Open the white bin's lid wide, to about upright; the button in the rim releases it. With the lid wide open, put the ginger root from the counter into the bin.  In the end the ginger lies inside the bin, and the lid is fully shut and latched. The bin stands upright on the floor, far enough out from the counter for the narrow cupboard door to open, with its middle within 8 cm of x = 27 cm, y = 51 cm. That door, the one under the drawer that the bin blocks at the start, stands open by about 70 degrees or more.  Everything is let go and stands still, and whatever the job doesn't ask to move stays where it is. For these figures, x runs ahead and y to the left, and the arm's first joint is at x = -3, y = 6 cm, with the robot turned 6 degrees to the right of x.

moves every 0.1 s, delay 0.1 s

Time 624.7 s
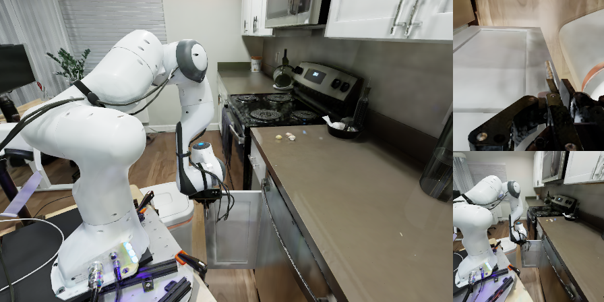C528 R479683449501599513400501498010e462521422

R495504509501497501490
R495504509
R495504509
R495504509
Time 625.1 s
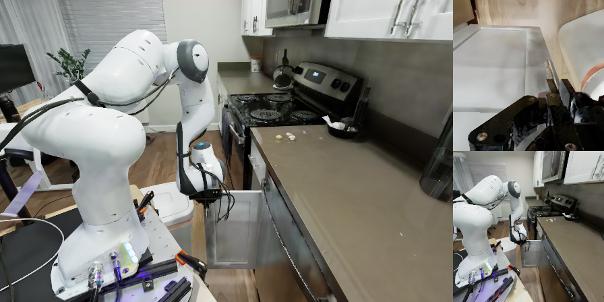C528 R479683449500599513400501497010e463521422

R495504509
R495504508
R495504508
R495504508
R495504508
R495504508
R495504508
R495504508
R495504508
R495504507
R495504507
R495504507501499500540
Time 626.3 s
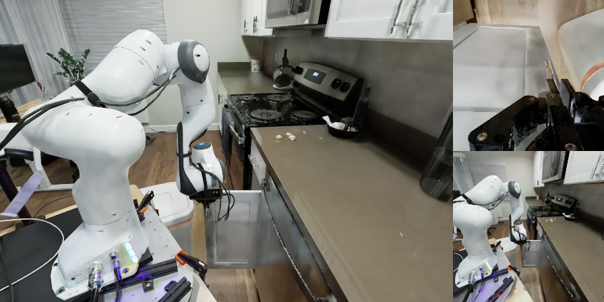C528 R479683450500599513400500497010e464521421

R495504507501499500540
R496503507501499500540
R500503506500499500540
R505503504500500499540
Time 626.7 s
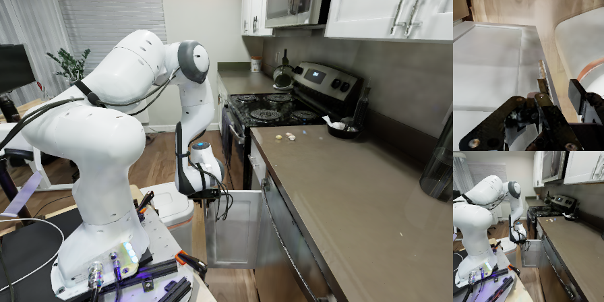C528 R476683451498599514400499495033e463521422

R509502503500500499540
R511502503500501498540
R511501502500501498532
R509501501500501499523
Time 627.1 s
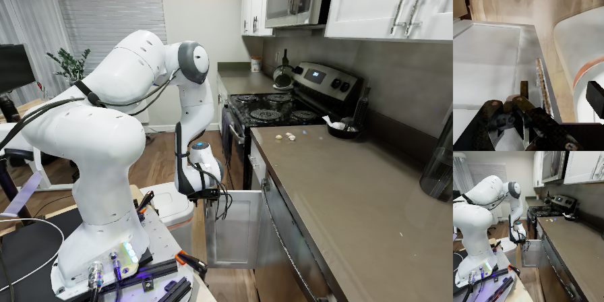C528 R476683451499599514400499495068e463521422

R505501500500501499514
R502500500500501500505
hold
hold
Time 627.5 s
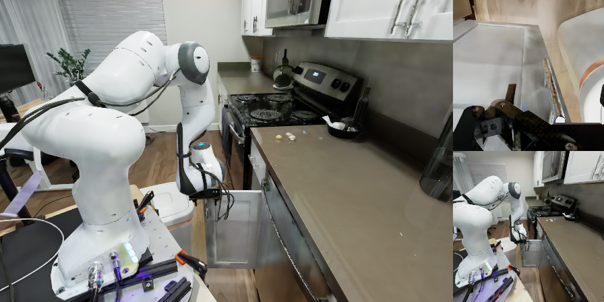C528 R478684452500599514400500495087e464522422

hold
hold
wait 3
R499480492
R499461484
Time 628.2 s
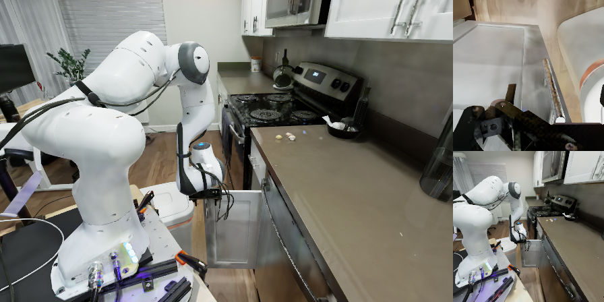C528 R478684452500599514400500496087e464521421

R500442476
R499427471
R498419468
R496417465
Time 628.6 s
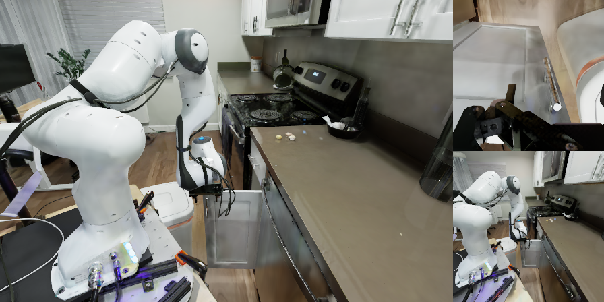C528 R479673448500599514400500496087e464512417

R495437470
R493457478
R491476486
R488488491
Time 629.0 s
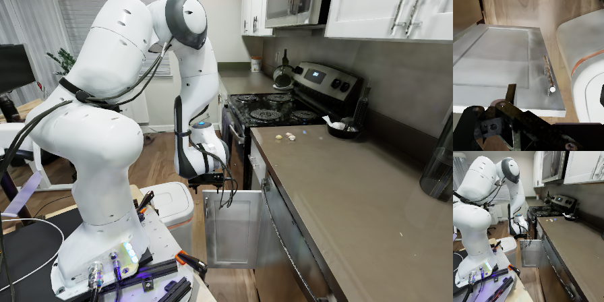C528 R481657442500599515400501497087e465496407

R489493494
R491494495
R495493496
R498493497
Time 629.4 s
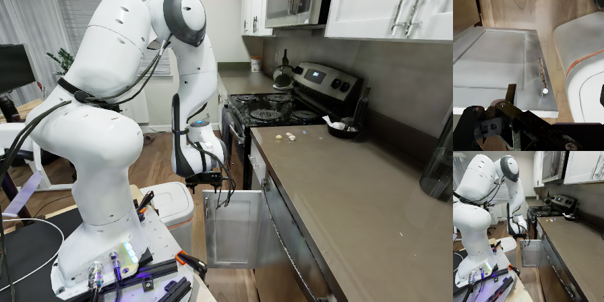C528 R478656441499599514400500496087e465494406

R500495498
R501497499
hold
hold
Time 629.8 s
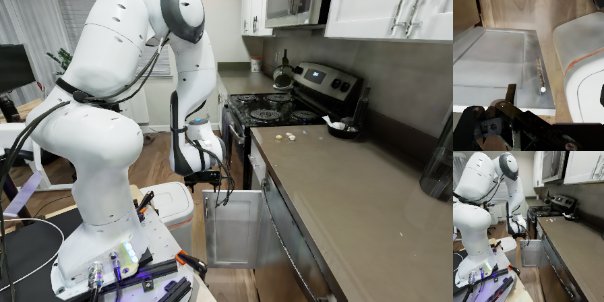C528 R478654440500599514400500497087e464493405

hold
R500502501
R500502501
R500502501
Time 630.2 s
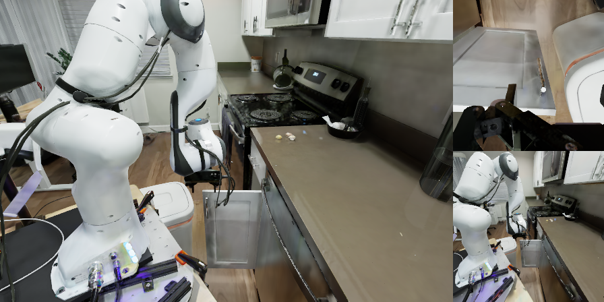C528 R478654440500599514400500496087e464492404

R500502500
R501502500
R501502500
R501502500
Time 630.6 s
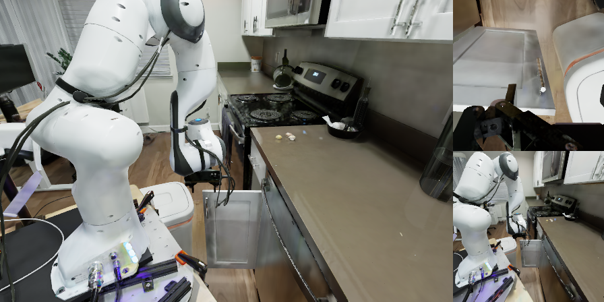C528 R478654440499599514400500496087e464493404

R501502501
R500502501
R500502501
R500502501
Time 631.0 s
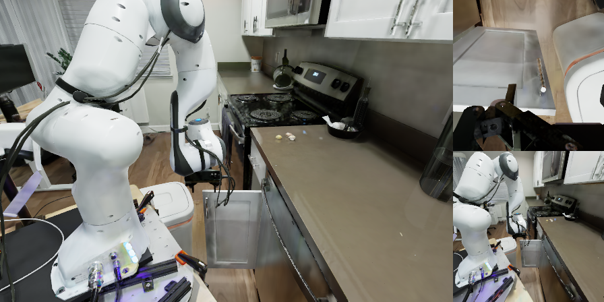C528 R478654440500599514400500496087e464493404

hold
hold
hold
R501501502
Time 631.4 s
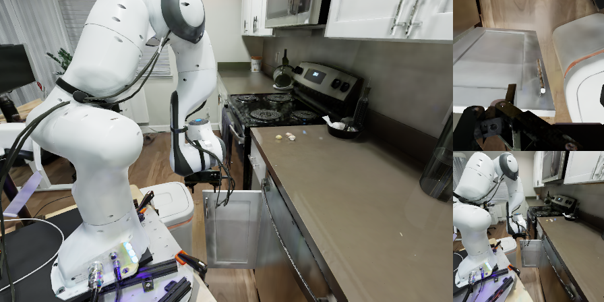C528 R478655439499599513400500496087e464493404

R501500502
done
